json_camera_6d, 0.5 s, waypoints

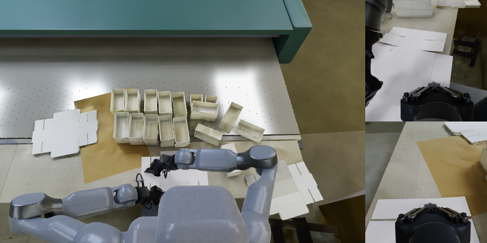R -208 279 1245, -72 35 60, -4 -88 47, 0. L -69 385 1191, 64 19 75, 28 85 -45, 0. Camera 1242, 2 -47 -88
{"right": {"position": [-0.208, 0.279, 1.245], "rotation": [-0.695, -0.308, -0.650, -0.045, -0.884, 0.466], "gripper": 0.000}, "left": {"position": [-0.069, 0.385, 1.191], "rotation": [0.719, -0.494, -0.489, 0.279, 0.850, -0.448], "gripper": 0.000}}

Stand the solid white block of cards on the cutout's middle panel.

{"right": {"position": [-0.134, 0.243, 1.189], "rotation": [-0.694, -0.403, -0.596, 0.106, -0.877, 0.470], "gripper": 0.000}, "left": {"position": [-0.128, 0.325, 1.160], "rotation": [0.726, -0.483, -0.489, 0.258, 0.851, -0.457], "gripper": 0.000}}
